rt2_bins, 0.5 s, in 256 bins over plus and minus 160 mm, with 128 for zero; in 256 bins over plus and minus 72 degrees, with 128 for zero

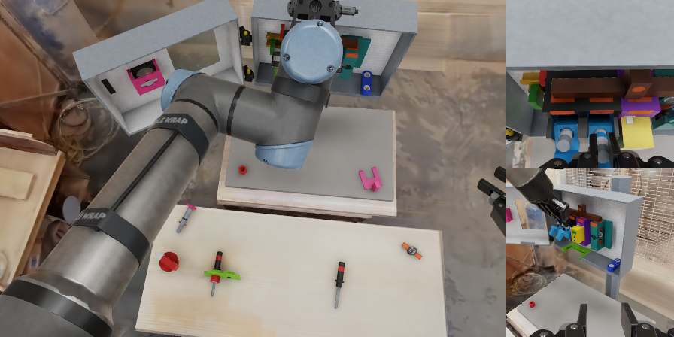R 448 -280 1215, 74 53 -41, 58 -82 0, 34. L 708 14 1156, 56 -7 -83, -10 -99 1, 13. Camera 247 80 1769, 35 5 -94, 5 -100 -3

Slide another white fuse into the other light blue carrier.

0 128 128 128 128 128 128 156 129 128 126 128 128 128 255
